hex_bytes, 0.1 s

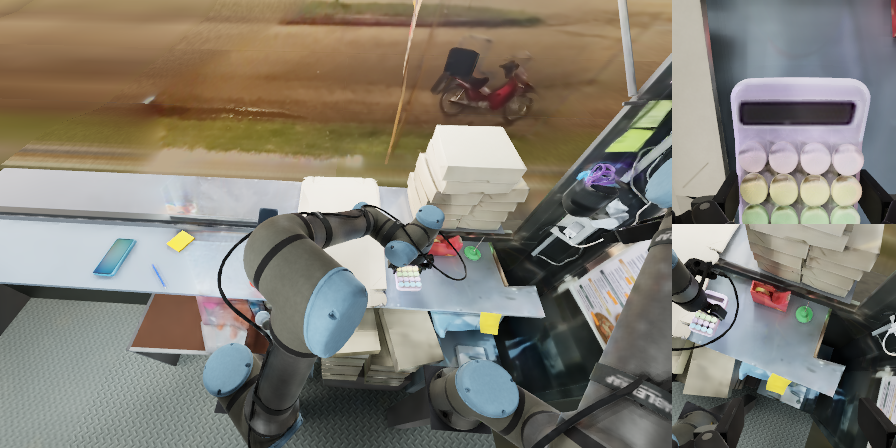R 580 436 325, -10 92 39, 95 -3 30, 87. L 259 876 476, 0 100 0, 100 0 -2, 86. Camera 948, 0 78 62, 100 0 0

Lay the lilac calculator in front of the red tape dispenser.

80080080080080080000F7C783780D7FF802815798
